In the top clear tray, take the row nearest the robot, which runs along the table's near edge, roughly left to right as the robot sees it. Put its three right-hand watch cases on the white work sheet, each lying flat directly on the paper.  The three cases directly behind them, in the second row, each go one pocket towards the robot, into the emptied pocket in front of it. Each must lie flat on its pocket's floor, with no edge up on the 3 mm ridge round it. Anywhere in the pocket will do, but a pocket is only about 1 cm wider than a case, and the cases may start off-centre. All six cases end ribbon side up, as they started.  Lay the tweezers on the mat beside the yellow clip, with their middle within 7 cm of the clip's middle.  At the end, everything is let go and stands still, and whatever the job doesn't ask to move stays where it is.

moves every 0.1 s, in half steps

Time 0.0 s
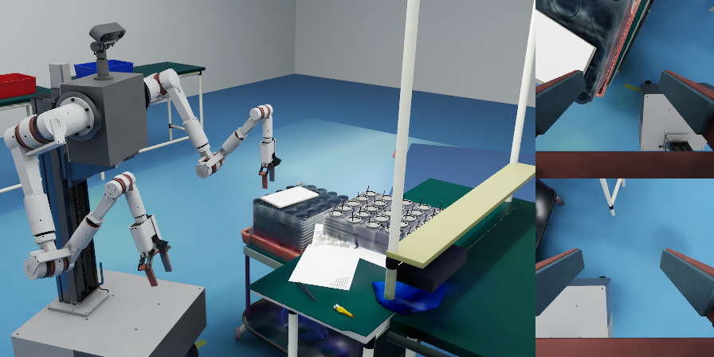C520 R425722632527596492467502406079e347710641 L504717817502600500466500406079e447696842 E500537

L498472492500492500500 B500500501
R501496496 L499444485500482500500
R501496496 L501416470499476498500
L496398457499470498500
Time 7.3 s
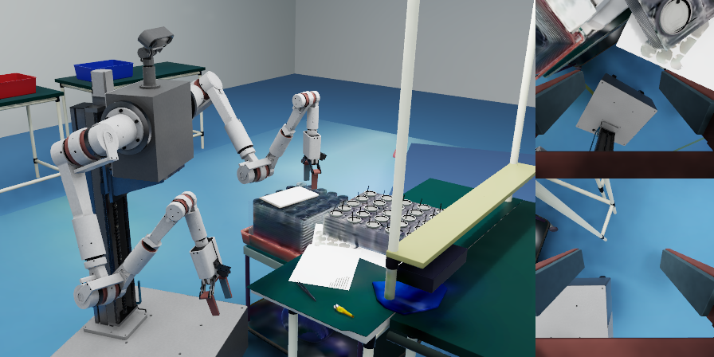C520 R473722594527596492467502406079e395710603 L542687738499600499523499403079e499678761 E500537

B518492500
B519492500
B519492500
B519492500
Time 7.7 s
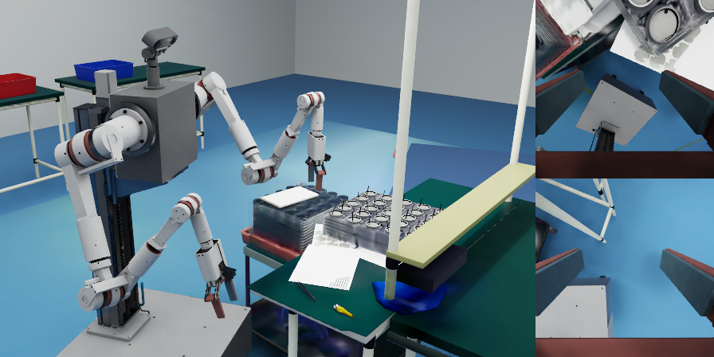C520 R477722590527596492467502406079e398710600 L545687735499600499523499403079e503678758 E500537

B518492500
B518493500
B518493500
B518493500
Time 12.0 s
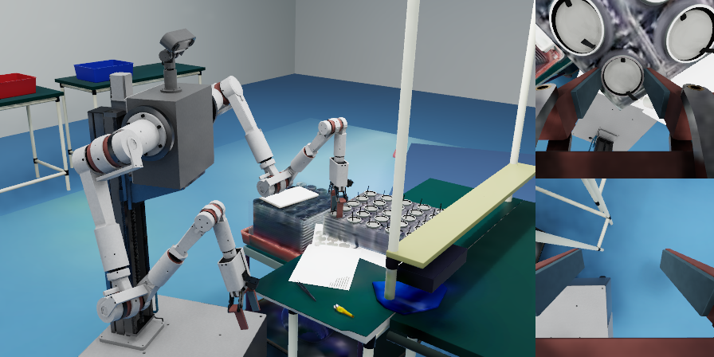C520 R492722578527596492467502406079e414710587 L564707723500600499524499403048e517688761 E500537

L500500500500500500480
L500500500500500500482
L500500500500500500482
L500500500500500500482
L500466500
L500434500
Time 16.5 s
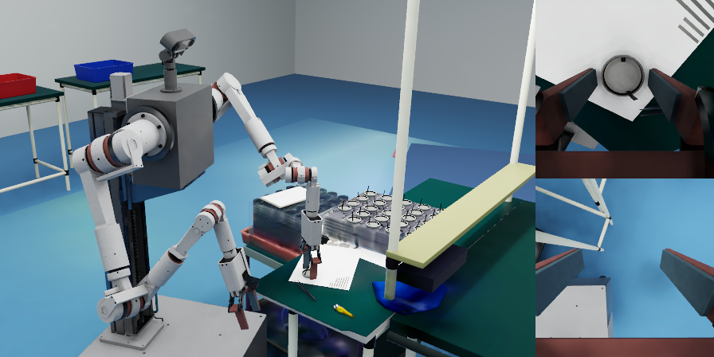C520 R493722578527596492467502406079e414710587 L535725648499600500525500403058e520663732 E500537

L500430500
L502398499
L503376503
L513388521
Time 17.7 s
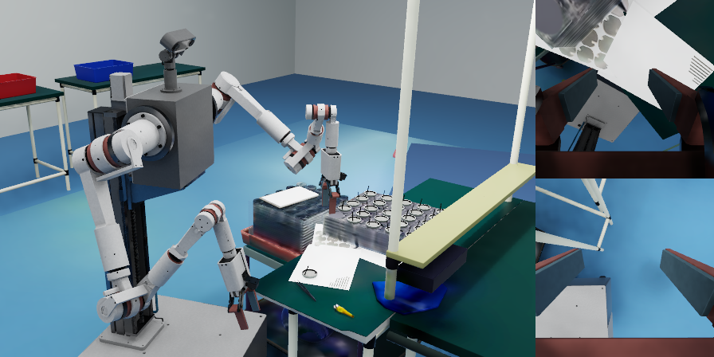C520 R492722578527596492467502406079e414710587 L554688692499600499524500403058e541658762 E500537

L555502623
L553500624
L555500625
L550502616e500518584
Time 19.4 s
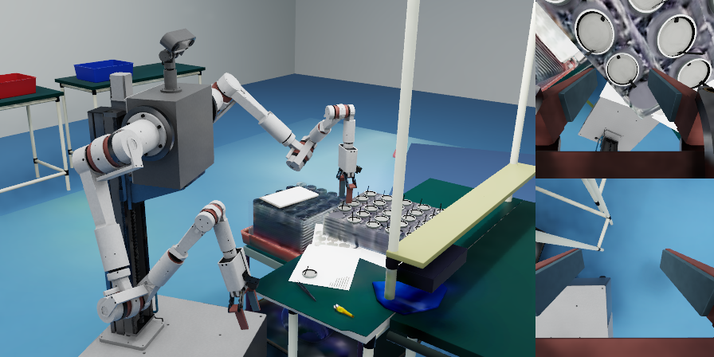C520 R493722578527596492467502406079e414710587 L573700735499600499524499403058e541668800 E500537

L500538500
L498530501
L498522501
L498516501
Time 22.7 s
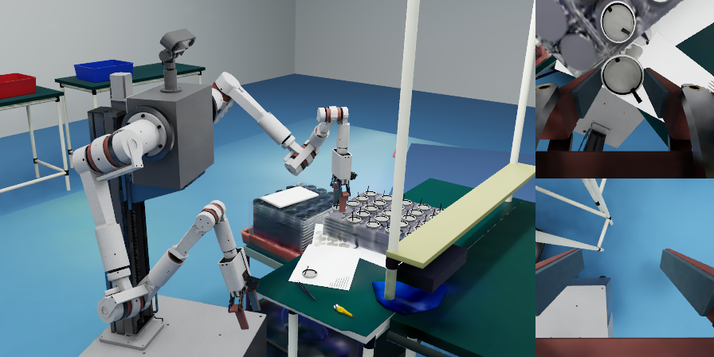C520 R493722578527596492467502406079e414710587 L562693701499600500525500403047e541662768 E500537

L459498374
L461498378
L461496378
L462510384
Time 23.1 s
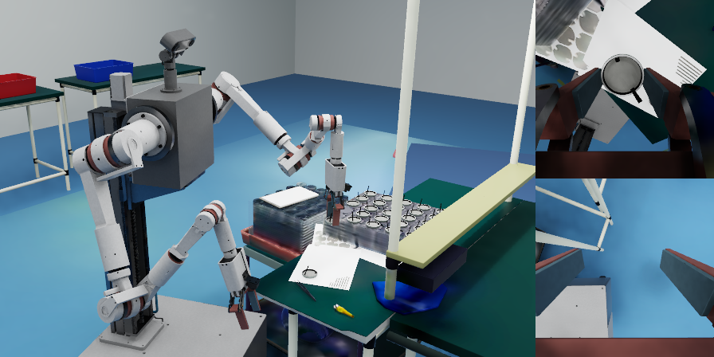C520 R493722578527596492467502406079e414710587 L554694675499600500525500403047e535657748 E500537

L464522390
L472544412e477478449
L479564435e479494467
L488580462
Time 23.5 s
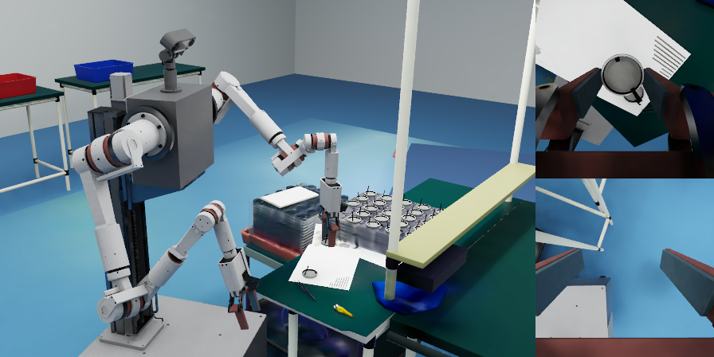C520 R493722578527596492467502406079e414710587 L549705657500600499525499403047e530653737 E500537

L489592478
L494580494
L496566501
L498544501
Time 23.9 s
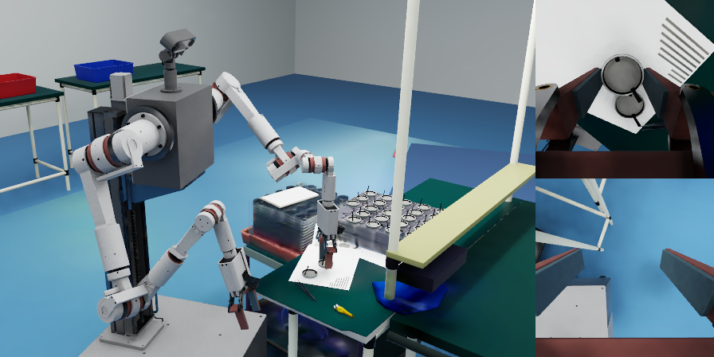C520 R493722578527596492467502406079e414710587 L547720654499600499524499403047e527659737 E500537

L498526501
L500520500
L500516500
L500508500
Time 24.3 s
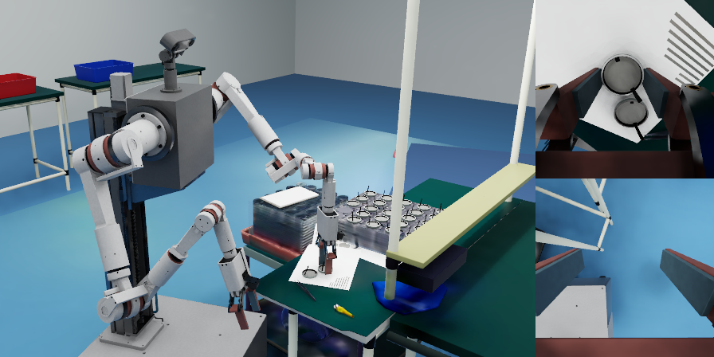C520 R493722578527596492467502406079e414710587 L548724654499600499524500403047e526661737 E500537

hold
hold
hold
L498500501499500498514
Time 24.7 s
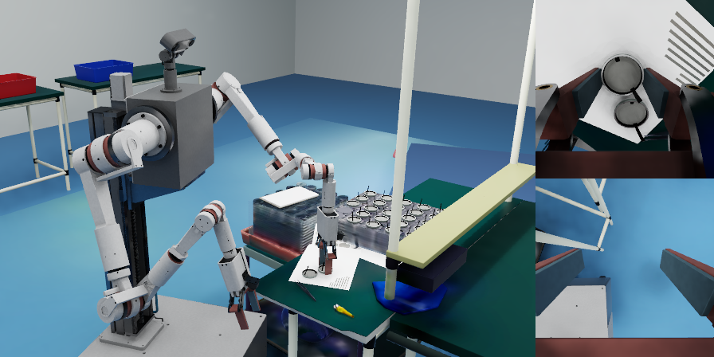C520 R493722578527596492467502406079e414710587 L548724655499600500524500403048e526661737 E500537

L500500500499500498513
L500500500500500500510
hold
hold
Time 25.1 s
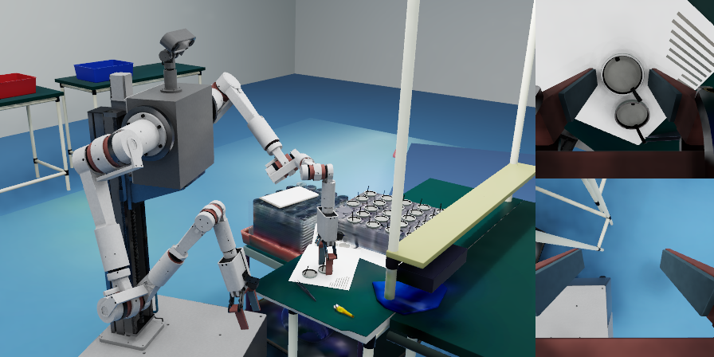C520 R493722578527596492467502406079e414710587 L548725655500600500524500403058e526661737 E500537

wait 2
L500466500
L501430502
L503394501
L503374503
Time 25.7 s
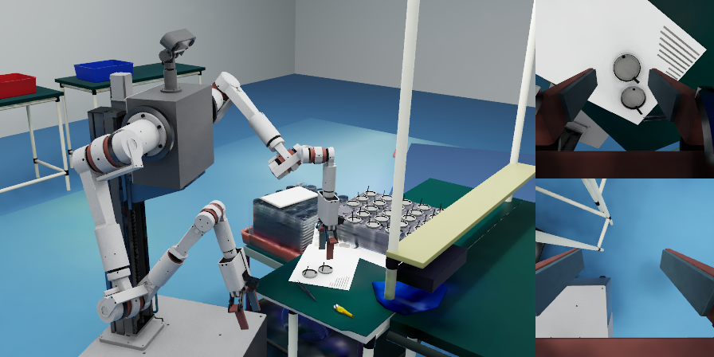C520 R493722578527596492467502406079e414710587 L548712656499600501525501403058e528656736 E500537

L514388523
L521408544
L530438572
L538464597
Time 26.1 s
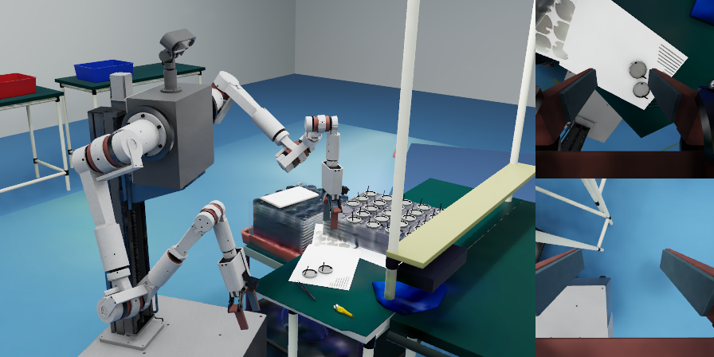C520 R492722578527596492467502406079e414710587 L552690668500600500524500403058e535651743 E500537

L545484614
L549496625
L548502629
L549502629
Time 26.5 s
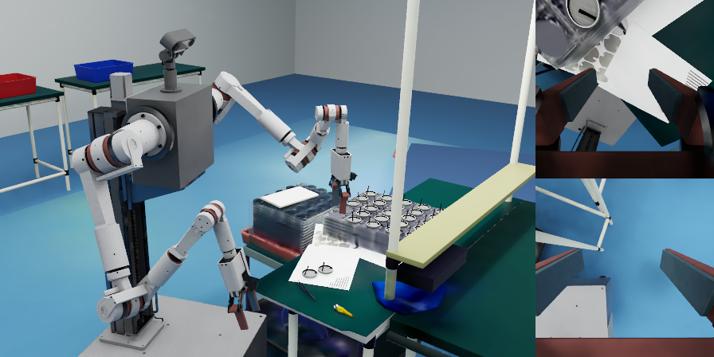C520 R492722578527596492467502406079e414710587 L562689695500600499524499403058e542657763 E500537

L549502629
L549502629
L548502627
L548502627
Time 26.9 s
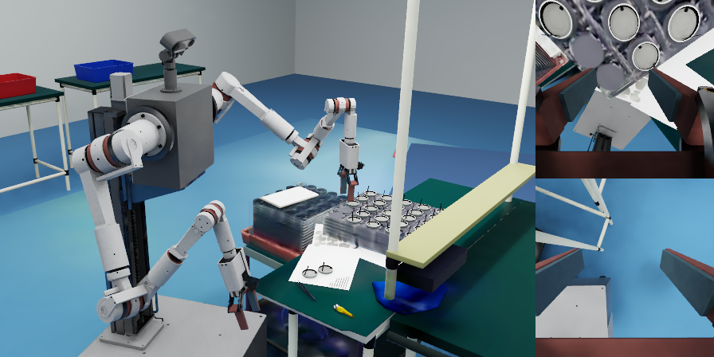C520 R492722578527596492467502406079e414710587 L573689722500600499524499403058e545661785 E500537

L546500622
L542500615e492512578
L530508587e488516559
L522518562
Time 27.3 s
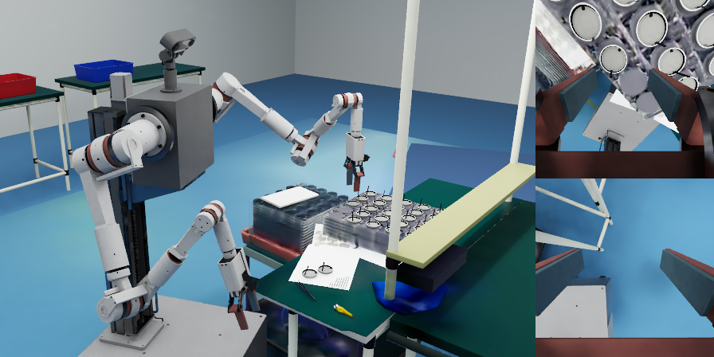C520 R492722578527596492467502406079e414710587 L581690743500600500524500403058e544663801 E500537

L512530538
L506538517
L500532506
L499522503
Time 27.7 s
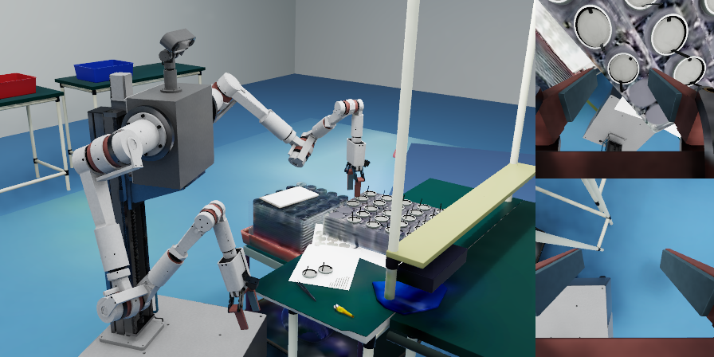C520 R492722578527596492467502406079e414710587 L582697747500600499525499403058e542665806 E500537

L500510500
hold
hold
hold
L500520500
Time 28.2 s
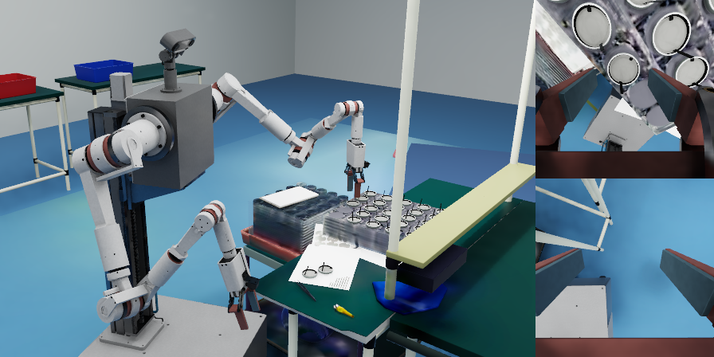C520 R492722578527596492467502406079e414710587 L582698747500600499524499403058e541666807 E500537

L500538500500502500500
L499538503
L499530503
L498522501
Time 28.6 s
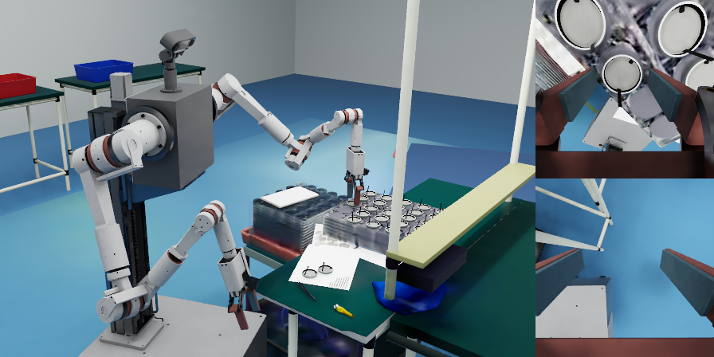C520 R492722578527596492467502406079e414710587 L582705747500600499523499403058e539669808 E500537

L498516501
L500508500
hold
hold
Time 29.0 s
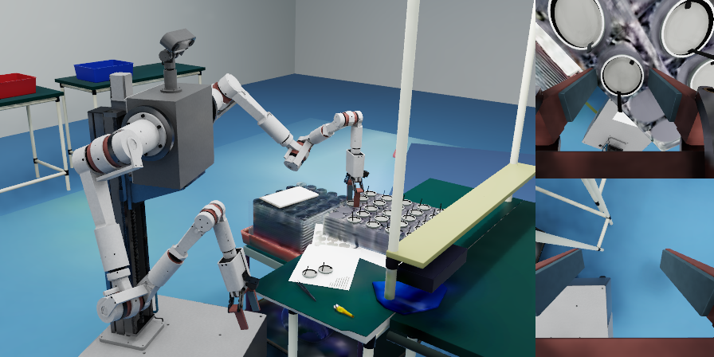C520 R492722578527596492467502406079e414710587 L582707747500600499523499403058e538670808 E500537

hold
L500500500500500500470
L500500500500500500470
L500500500500500500481
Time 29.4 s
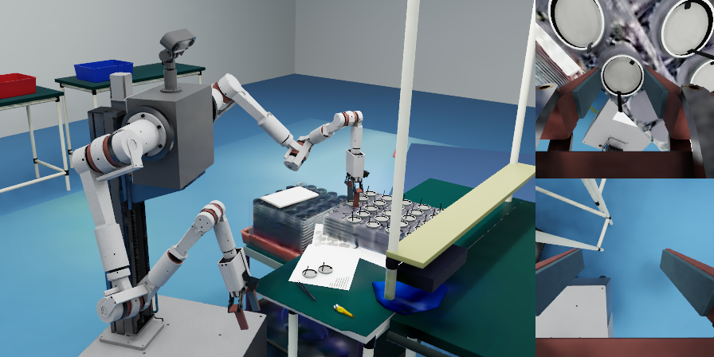C520 R492722578527596492467502406079e414710587 L582707747500600499523499403047e539670808 E500537

L500500500500500500482
L500500500500500500482
L500500500500500500482
L500468500
L500436500
L503432497
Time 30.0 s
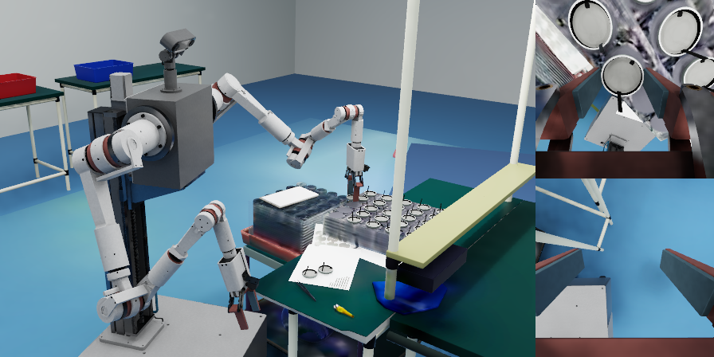C520 R492722578527596492467502406079e414710587 L581700748500600500524500403047e541667807 E500537

L501440497
L502468499
L502492499
hold
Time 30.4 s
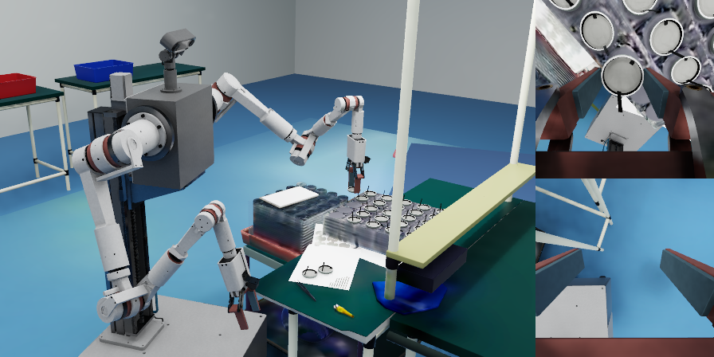C520 R492722578527596492467502406079e414710587 L582693747500600500524500403047e543664805 E500537

hold
L493498466
L485498435
L477498402
L471498379
